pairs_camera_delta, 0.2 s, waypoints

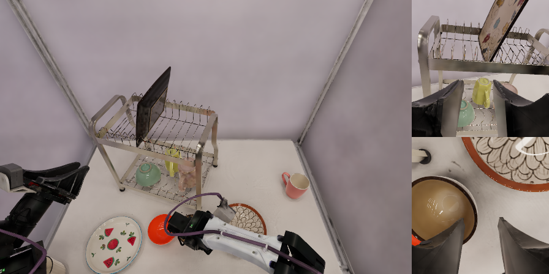R 1 361 743, 25 29 93, 73 58 -37, 39. L -340 77 542, 35 -84 41, 90 18 -40, 33. Camera 877, 0 -69 -72

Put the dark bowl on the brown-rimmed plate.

R: position x=-6 y=-1 z=-5 rotation rx=-1.4 ry=-2.4 rz=+3.0 grip=-1 | L: position x=+0 y=+0 z=+0 rotation rx=+0.0 ry=+0.0 rz=-0.1 grip=+1
